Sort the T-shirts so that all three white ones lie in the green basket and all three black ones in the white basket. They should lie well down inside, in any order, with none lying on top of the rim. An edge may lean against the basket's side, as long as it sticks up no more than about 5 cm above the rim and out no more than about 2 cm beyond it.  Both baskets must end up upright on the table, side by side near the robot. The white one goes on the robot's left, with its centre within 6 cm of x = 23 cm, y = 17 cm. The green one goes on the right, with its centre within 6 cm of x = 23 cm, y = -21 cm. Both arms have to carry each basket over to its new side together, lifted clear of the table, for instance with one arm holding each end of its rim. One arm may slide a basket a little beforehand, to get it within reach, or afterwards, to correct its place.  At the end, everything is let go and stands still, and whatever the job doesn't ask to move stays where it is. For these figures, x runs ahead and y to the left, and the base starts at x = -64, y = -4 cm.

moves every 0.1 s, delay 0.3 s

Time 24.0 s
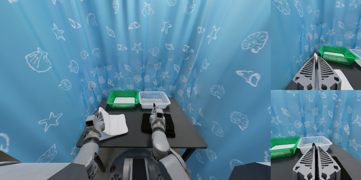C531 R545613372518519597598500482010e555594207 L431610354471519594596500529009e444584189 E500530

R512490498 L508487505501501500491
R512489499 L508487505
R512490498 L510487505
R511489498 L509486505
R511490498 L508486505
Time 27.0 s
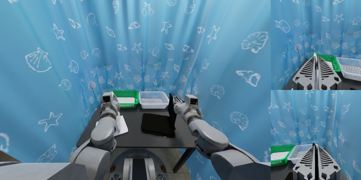C531 R575581367511517598599500489010e566593204 L458577365479516596598500521009e452597210 E500530

R502482501502498500492 L502481502502503500491
R501481501502498500492 L500482501502503500491
R501480501502497501492 L499482501502503500491
R501481501502497501492 L499482501502503500491
R501481501502498500492 L500481501502503500491
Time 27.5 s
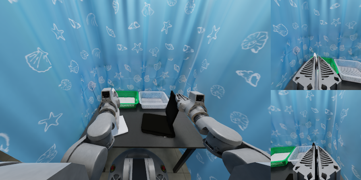C531 R577575367508515599600500492010e567594207 L460571365483514597598499518009e453598214 E500530

R501481501503498500492e508503508 L501482501502503500491
R501481501503497500492e509503508 L500481501502503500491
R500481500502497500492 L500481501502503500491
R499481500502497500492 L500481501502503500491e504503513
R500480501503497500492 L501481501502503500491e506503513
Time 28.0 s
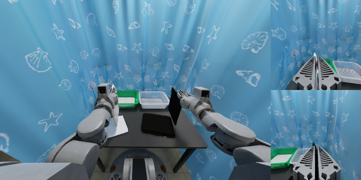C531 R578567367503512599600500497010e569596212 L460563365488512599599500512009e451600219 E500530

R500481501503497500492 L500481501502502499491
R499481501502497500492 L500481501502503500491
R499481501502498500492 L500481501503503500491
R500486501e508503511 L499487501e501501509
R500492500e507500503 L501493500
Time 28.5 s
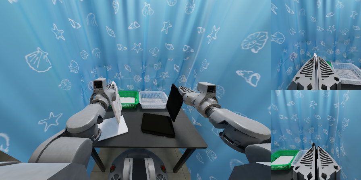C531 R578560367498510599600500502010e571598217 L460555366493510599600499507009e452601225 E500530

R501496500 L500496500
R501498500 L501496500
R501497500 L500496501
R501497501 L500496501
R501498501 L500497500
